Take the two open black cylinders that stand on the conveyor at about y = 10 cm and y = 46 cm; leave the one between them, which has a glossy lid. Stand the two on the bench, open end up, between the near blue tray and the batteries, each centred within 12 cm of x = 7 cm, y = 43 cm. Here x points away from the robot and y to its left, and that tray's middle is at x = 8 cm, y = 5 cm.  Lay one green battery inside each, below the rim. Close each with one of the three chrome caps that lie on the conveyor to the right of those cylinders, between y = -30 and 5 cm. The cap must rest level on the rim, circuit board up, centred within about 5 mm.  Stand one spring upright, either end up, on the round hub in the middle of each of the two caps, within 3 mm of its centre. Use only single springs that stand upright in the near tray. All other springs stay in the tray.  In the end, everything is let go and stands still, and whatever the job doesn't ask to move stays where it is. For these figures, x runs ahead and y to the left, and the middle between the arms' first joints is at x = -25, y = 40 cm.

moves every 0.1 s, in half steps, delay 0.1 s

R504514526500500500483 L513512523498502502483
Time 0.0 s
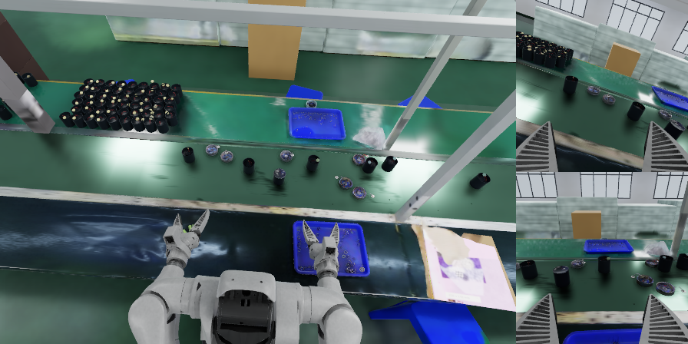C557 R574779370506535593600499494120e544740210 L446775378506533594595470504120e448739215

R509526554498498500483 L525524547498504502483
R516540591498496500493 L543538580498508504494e439612584
R515546617498496500500 L552548601496512506500e431626614
R516548633500496500500 L567548614498516506500
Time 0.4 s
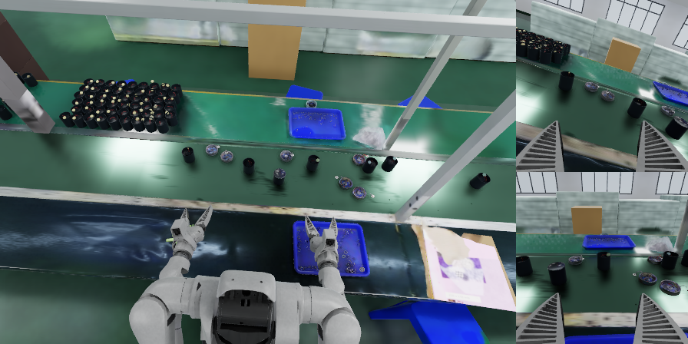C557 R577789384504539592600499496101e548756224 L453784391509537593596473501102e442754228

R518546637500496500500 L566544620498514506500
R520546637498494500500 L560546621497516510500
R518542637496492498500 L560542623495520512500
R523536639492490498500 L558536623491526517500
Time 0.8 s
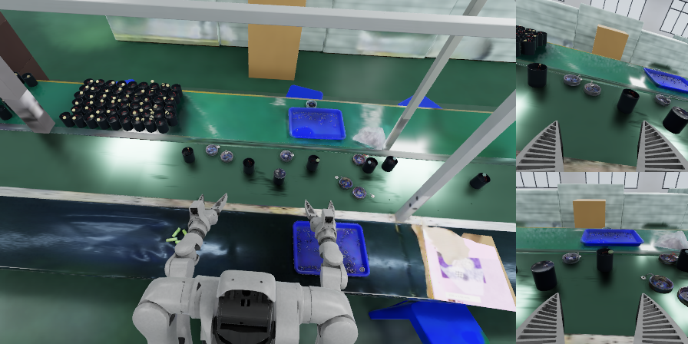C557 R581800410501541591600499499101e557774253 L466795413518541589597478490102e434772258

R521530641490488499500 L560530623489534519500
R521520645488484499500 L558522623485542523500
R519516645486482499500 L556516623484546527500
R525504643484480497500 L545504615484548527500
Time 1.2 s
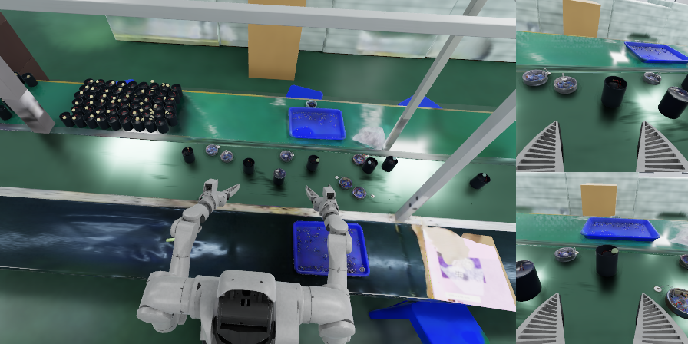C557 R585809437492551586599499510101e570776284 L481804435535555576593489464102e423772297

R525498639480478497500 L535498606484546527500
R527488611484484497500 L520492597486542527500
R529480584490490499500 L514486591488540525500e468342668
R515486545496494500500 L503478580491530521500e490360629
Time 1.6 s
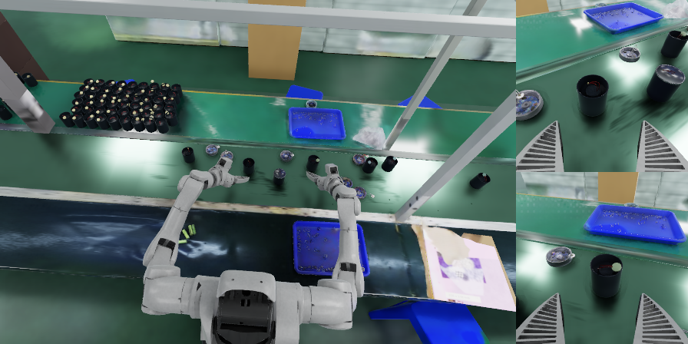C557 R587811457482562577597500523101e581769311 L492809449547572552576497435102e414752333

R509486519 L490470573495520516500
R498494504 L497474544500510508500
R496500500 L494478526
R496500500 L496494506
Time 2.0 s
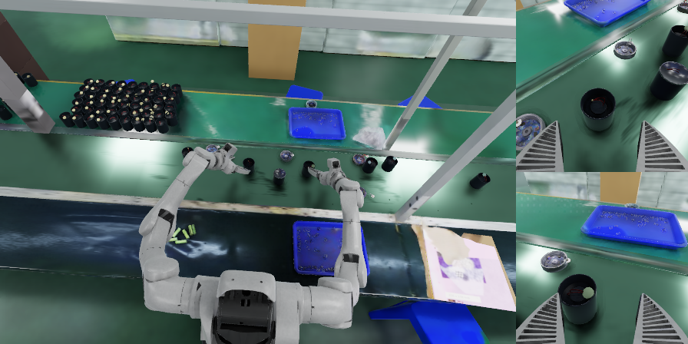C557 R589810460482561577597500523101e583766316 L491805458547576546570501428102e414736348

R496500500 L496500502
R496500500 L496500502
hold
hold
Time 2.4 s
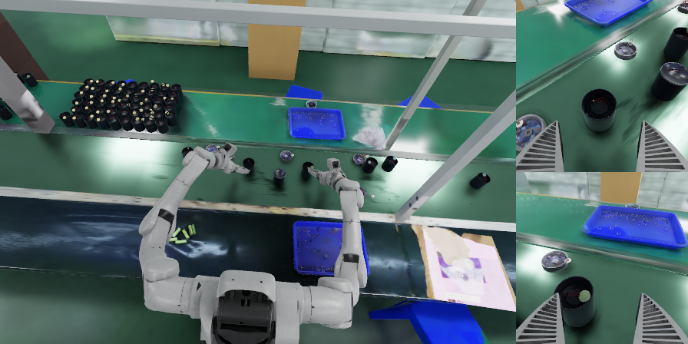C557 R589810460482561577597500524101e582766316 L491805458546576546570501428102e416735349

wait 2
R476500499 L515518517
R452500497 L530538532
R444514499500500500493 L542550537500500498491
R448530503498500500493 L545552539500500498491
R471544514 L538546534500500500486
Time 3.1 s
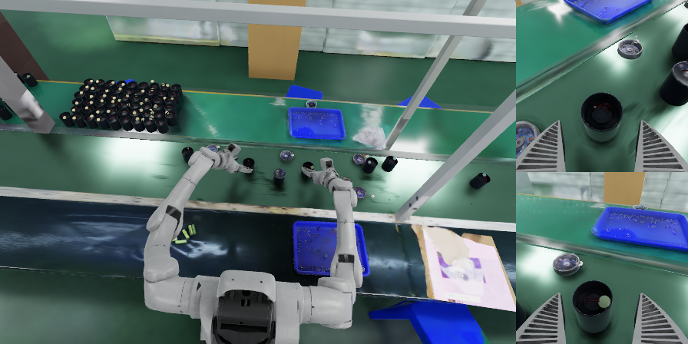C557 R578811460480561577597501524094e578767316 L497815465546576546570501429092e423734353

R491550525 L534536528500500500491
R502542526502502498488 L525524520
R501534524502502498488 L519518513
R501524520 L510508507500502500493
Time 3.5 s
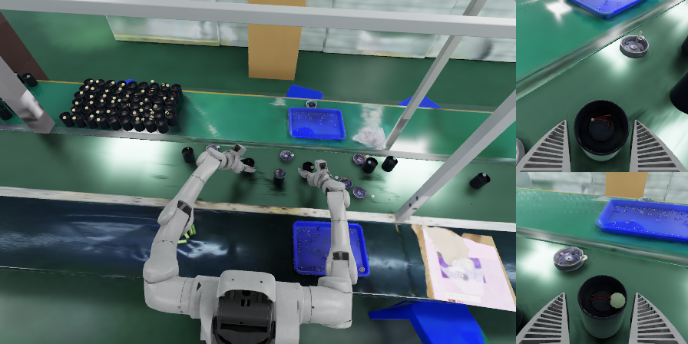C557 R576820465480561577597501524081e575767318 L501821469546576546570500429082e431732356

R501516518 L504502502500502500493
R505506512500502498494 L504498500500500500476
R504502504500502498493 L504500498500500500479
R504500502 L502500500500500500480
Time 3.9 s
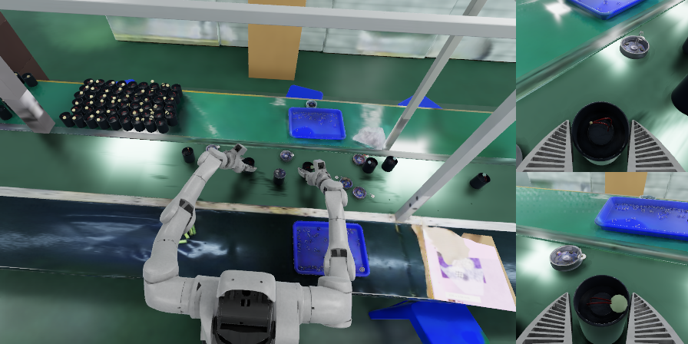C557 R575822467481561577597501524074e573766320 L502821469547576546570501428075e432731357

R506502500 L500502500500500500481
R506502500 L500502500500500500481
R506502500 L502500500
R504502500500500498480
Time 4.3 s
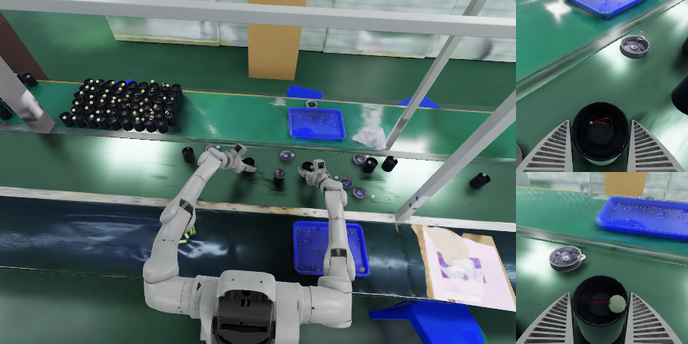C557 R576822467481561577597500524074e573766320 L502822469547576546570500428075e432731357

R504502500500500498480
R502500500500500498482
R502500500500500500482
R502502500500500500482
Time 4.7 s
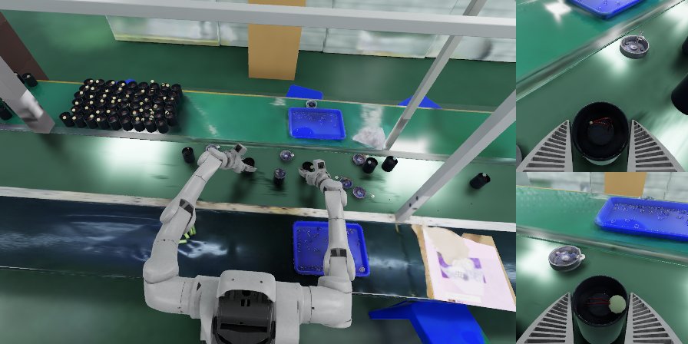C557 R576822467481561577597500524073e573766320 L502822469547576546570500428075e431732357

L499472490
L499444482
R498474492 L495442450500506500490
R491446485 L493452420498510500490
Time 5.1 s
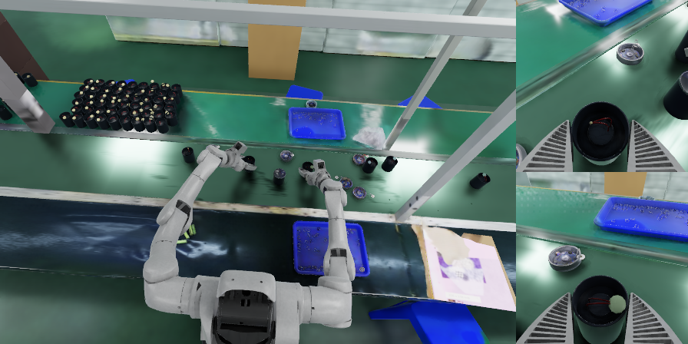C557 R575821467481561577597500524073e574767318 L502812466547575546568502427075e425734354

R471438452500490500490 L491480384498516500490
R449446421500482500490 L490500364498520500490
R433474396498476502490 L487514353496522500490
R427496382498472502490 L487512353496522500490
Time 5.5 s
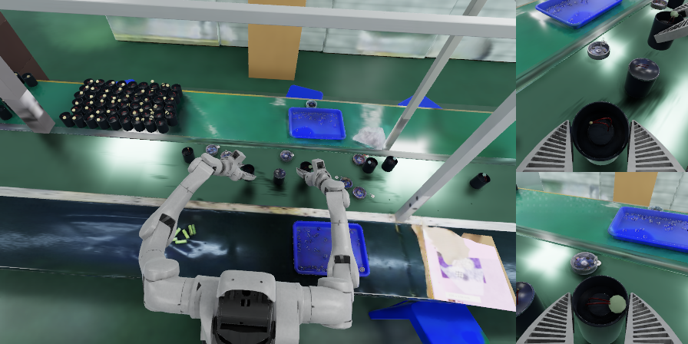C557 R567809454474561575594499534073e578769310 L501808442553575540558502419075e411740342

R426508376498470502490 L487512353496522502490
R424510376498468500490 L489514350496522502490
R422508377498468500490 L489512350498524500490
R422506379500468502490 L489512348498524500490
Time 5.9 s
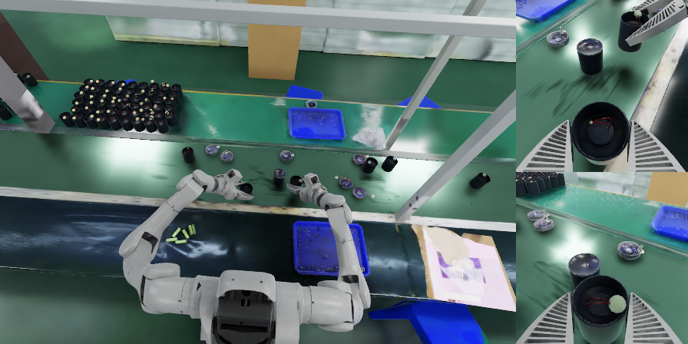C557 R552810431459562567585499553073e586772294 L500808414559575531545502411075e397741328

R422504379500468502490 L491514350496524502490
R422506375498468502490 L493516348496524502490
R422504377498470500490 L494522372496518500490
R422504377498470500490 L495536386496514500490
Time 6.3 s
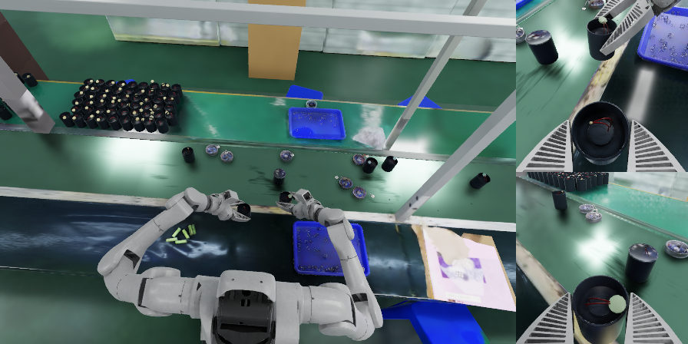C557 R538810407446562557572498570073e592771278 L498809387562575522531502405075e388739314

R420504377498468502490 L497542422496506500490
R422504377498468502490 L499544450
R435516396498478502490 L499532476
R447526415498484502490 L498524492
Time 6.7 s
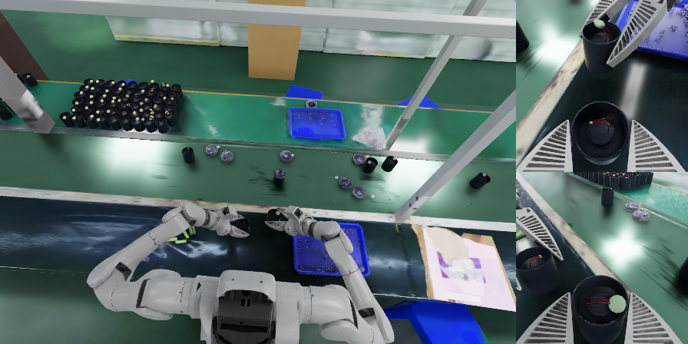C557 R523811385436561546557499582073e595769267 L498817376563575519528500404075e385739307

R464534444498492502490 L498518498
R478534465 L498514500
R489530483 L498510500
R493522490 L498508500
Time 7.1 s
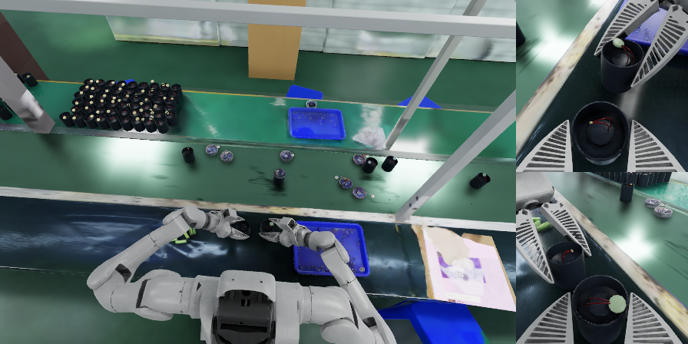C557 R519818378434561543554500584073e595768260 L498819376563576519528500404075e385740306

R498514496 L500506500500500500517
R496510496 L500504500500500500517
R496508496 L498502500500500500514
R496508496
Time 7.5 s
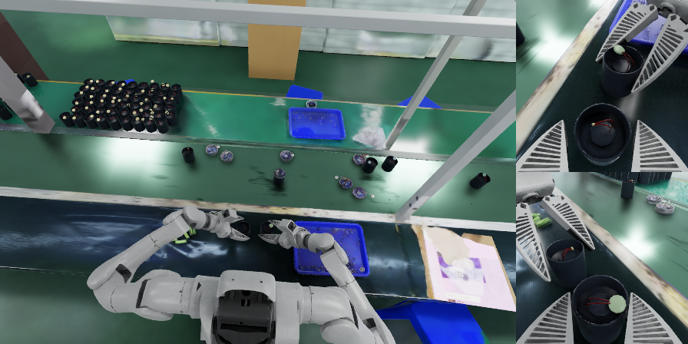C557 R519820378434561543554500584073e595768259 L498820376563575519528500404090e385740306

R496504496500500500518
R496502496500500500518
R496500496500498500515
R496500496
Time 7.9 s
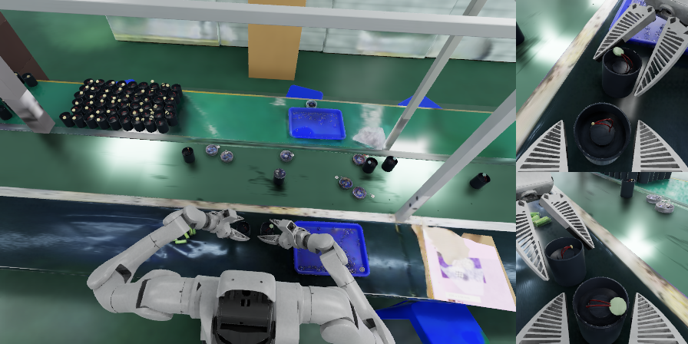C557 R519821378434562543554499584089e594768259 L498820376563575519528500404090e385740306

R496500496
R496498496
R496498498
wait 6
R506470496 L486474495
R511442491 L471448490
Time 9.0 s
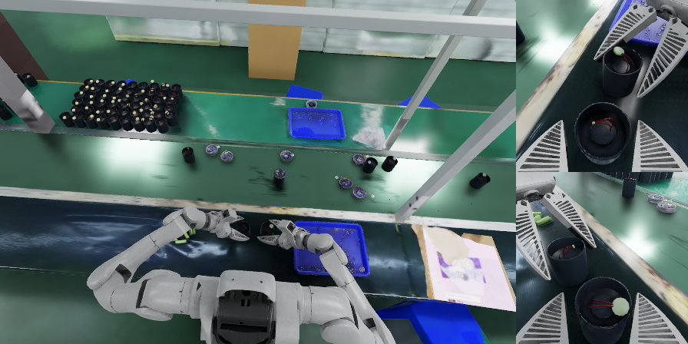C557 R519819378434562543554499584090e595767259 L496817378563575520529502404090e384737304

R538436504498506500500 L450442477498498502500
R559442514496512500500 L434444472496492502500
R591466538496520498500 L412474465492482502500
R607488553494524498500 L395502460490474503500
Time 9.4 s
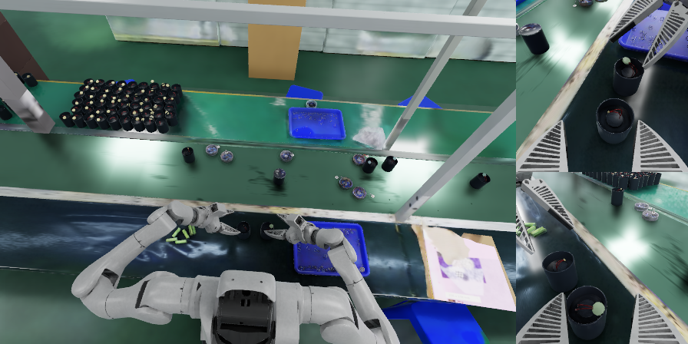C557 R531807382438563547560499580090e598766262 L482803378560575527536504407090e379730293

R618496565494526498500 L381518453488470503500
R622494569494528498500 L373518454488466501500
R622494569494528498500 L367524458488462501460
R623494571496528498500 L367526460490462501460
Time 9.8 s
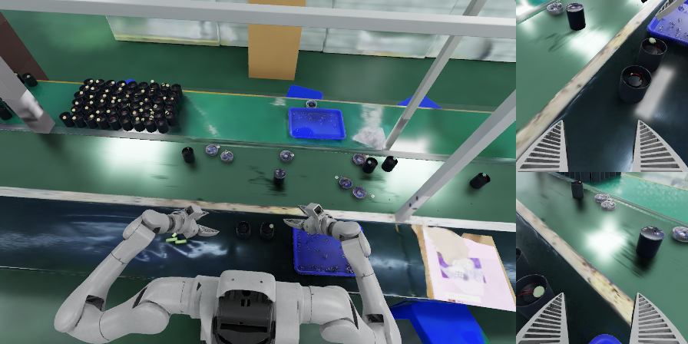C557 R556807395449566555574501567090e600766268 L455803375551578538558502418070e378728271

R623496571496526498509 L368530466492464500460
R623500571496526498509 L368534470492464500480
R625502572496528498505 L372538474494464502490
R627504572496528498500 L376542478496464502500
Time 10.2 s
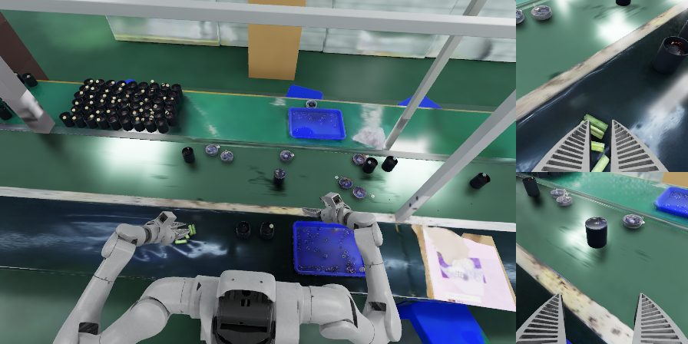C557 R580808409461569561585501552098e602765279 L427809371538580546576501435024e382728253

R627506572496528498500 L405536482496472500500
R629510572496528496500 L429526488498480500500e510496475
R629512572496528496500 L464512494500490500500
R631514572496528496500 L494506494
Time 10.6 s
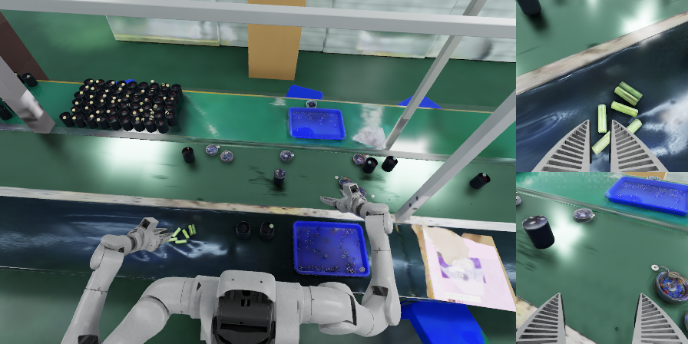C557 R605811422474572565593502536098e603763292 L411814369530581551585502448025e385728246

R625512570496528496500 L506502498
R623508571498526496500 L504500500
R596500558500520498500 L506500500
R571498544500516498500 L506500500
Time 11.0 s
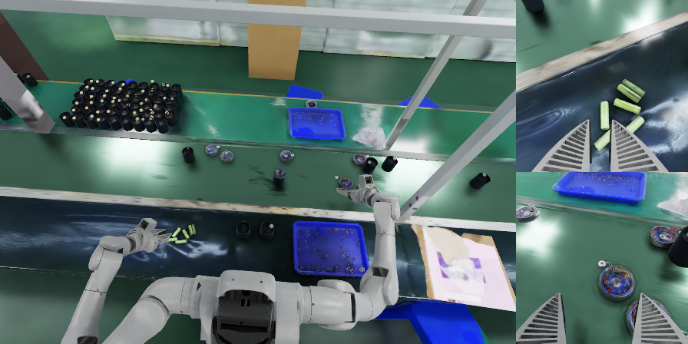C557 R627814435486574566598501519098e603759304 L412814369530581551585501448025e385728246

R537498522500508498500
R513496509
hold
hold
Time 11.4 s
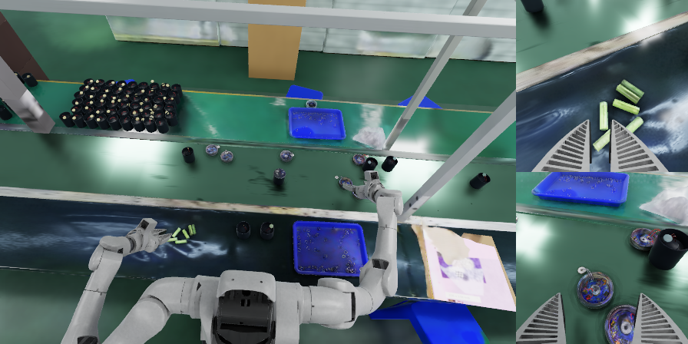C557 R632814438489574566599500516098e603757310 L412814369530581551585501448025e385729247

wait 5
R493516518 L513516519
R484532537 L528534538
R477536552 L525534545
R475536556 L517532541
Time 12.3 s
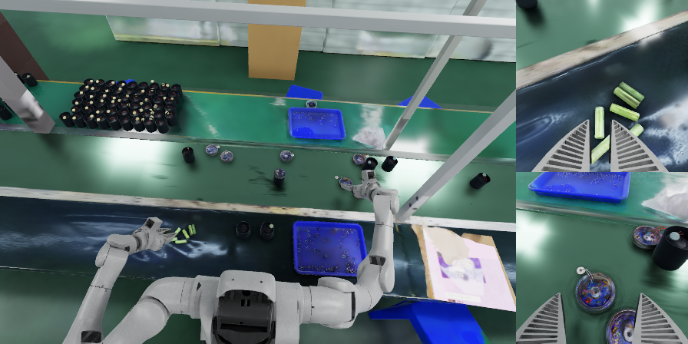C557 R630820443490575566599499516098e600757314 L417820373531581550585500448025e384732251

R483530541502500502489 L505528524
R488526525502500502489 L497520514
R495522512500500500495 L495514508
R496518506 L494510504
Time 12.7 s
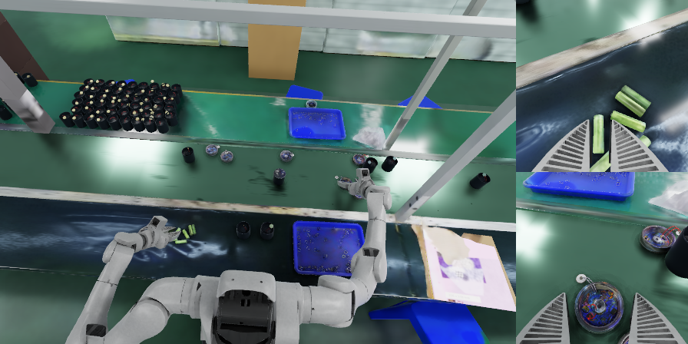C557 R627826448489574566599500516086e596756319 L419826376531581550585500448025e384735255

R498510506 L494508504
R498508504 L494508504
R498506502 L492504504500498502484
R498506502 L492500504500498502484
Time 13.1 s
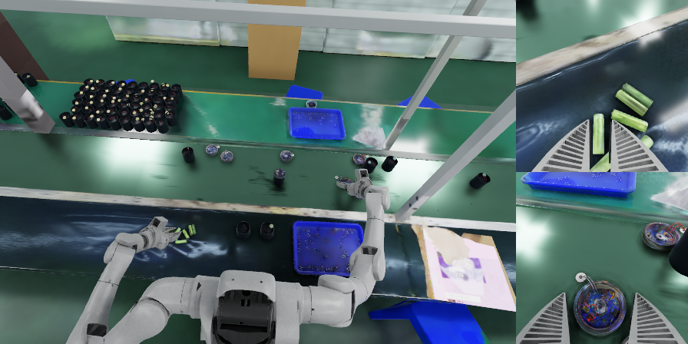C557 R628828449489574566599500516086e595756320 L418827376531581550585500448014e384735255

R498504502500502500475 L494500502500500502495
R498502500500502500475 L498500500
R498500500500500502490
R500502498500500502493
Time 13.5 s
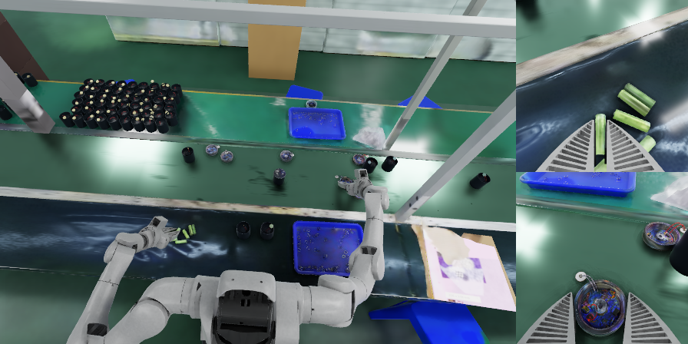C557 R627829449490574566599500516068e595756320 L418827376530581550586500448013e384735255

R500500500500500500493 L496500502500500502505
R500498500500500500493 L498498500
L500470500
L500440500
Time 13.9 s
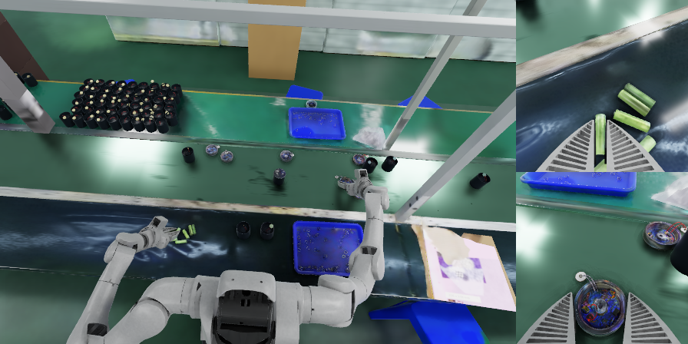C557 R627829449490574566599500516068e595756320 L417825377529581551586502449013e383734256

R496474496 L542422497500520498500
R494446492 L576416493498538498500
R468426474500488500490 L606428495498552500500
R445418453500476502490 L624442496500560500500
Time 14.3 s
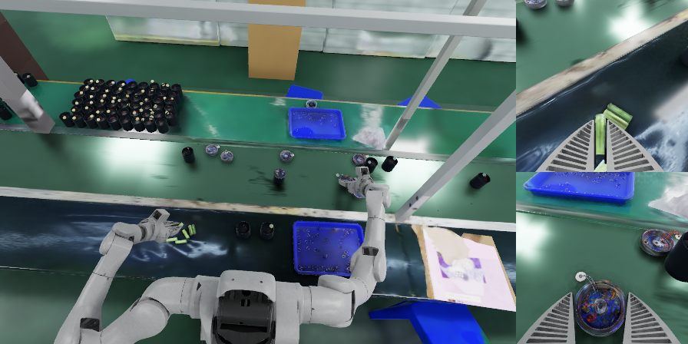C557 R625819448488574566598499519068e599756317 L429809376539581543573501431013e379727263

R426436430500464500490 L636454498500558498500
R413456415500456500490 L634464502500552500500
R404470408498452500490 L635474506502542500500
R404474406498450498490 L633480510504536502500
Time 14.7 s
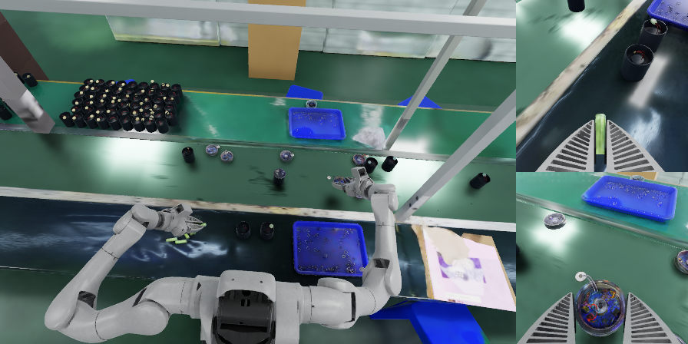C557 R607807433469574560589500546068e607755305 L457804373553581524543498410013e375719282

R402480406500448498490 L613482513506528502500
R400484406500448500490 L591478520506522502500e512496591
R398494404498450500490 L583480521506518502500e517522583
R398498404498450500490e534468460 L582472531508516500500
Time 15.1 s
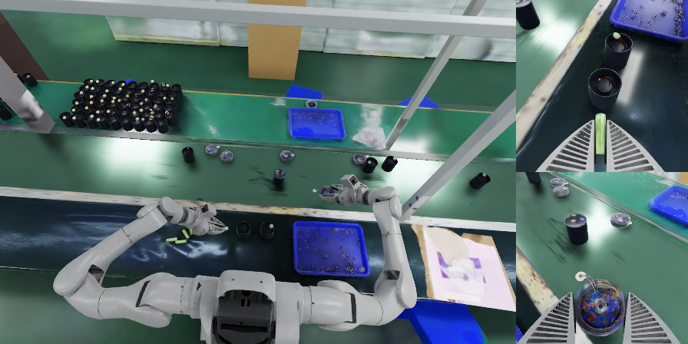C557 R587803415450574545567499574068e615751295 L479806370556582512526497404013e377718302

R400504408498452500490e534464466 L592472532510518499500
R410510409498454498490 L602474528508520500500
R425508428500464500490 L620472523506524498500
R443506447500472500490 L628474522506526496500
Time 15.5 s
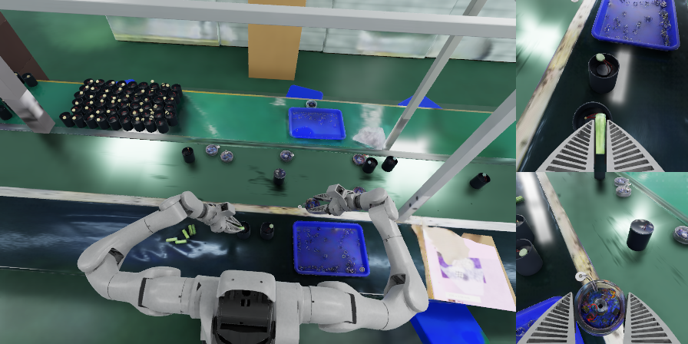C557 R569803399439574529542499591068e619746290 L498806371557582505512498401013e385726320

R468506470498486500490e520470497 L606476522506520496500
R489502491e522466497 L579480517504514498500
R504496500 L541488510502508500500
L514490507
